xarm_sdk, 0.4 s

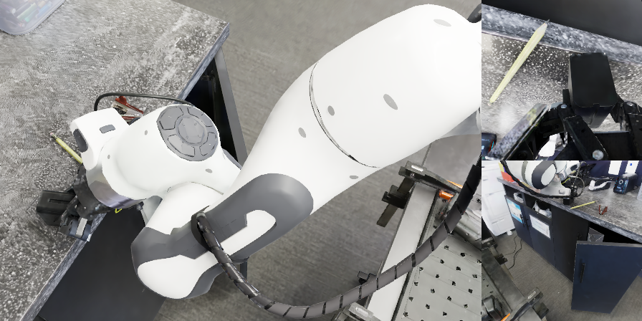R 801 218 41, 57 23 -79, -37 93 0, 40. Camera 405 378 798, 24 -42 -88, -87 -49 0
arm.set_servo_cartesian([801.4, 218.3, 40.6, 179.9, 38.0, -158.4])
arm.set_gripper_position(400)

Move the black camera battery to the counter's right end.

arm.set_servo_cartesian([780.7, 206.8, 97.6, 179.8, 38.1, -158.5])
arm.set_gripper_position(3)
